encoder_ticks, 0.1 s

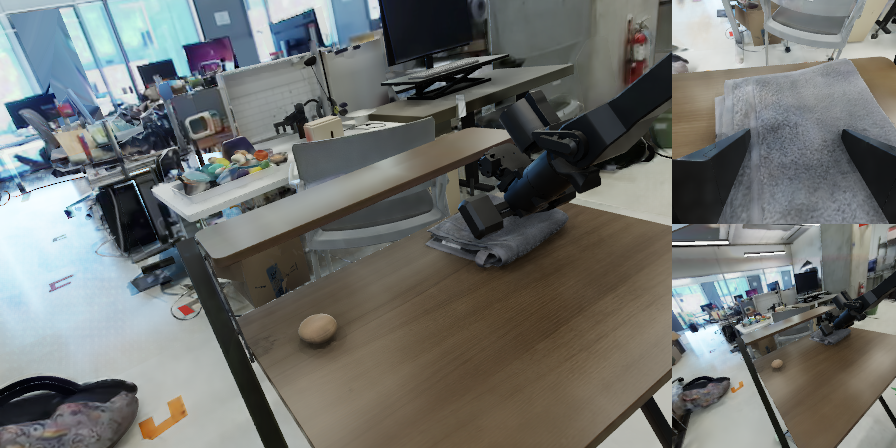R joints -7 163 122 -2 0 0, 668 -76 36, 73 -8 -68, -11 -99 0, 84. Camera 193 428 372, 84 -37 -40, -48 -85 -21
1973,3898,3436,2024,2047,2046,84

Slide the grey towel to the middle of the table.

1966,3841,3307,2082,2051,2048,86
